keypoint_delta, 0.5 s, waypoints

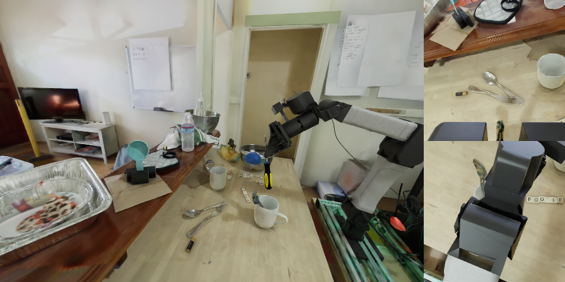R 211 255 557, -81 58 9, 31 28 91, 4. Camera 525, 1 35 94, 100 -3 0

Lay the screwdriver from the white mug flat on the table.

R438495360581572461561560456
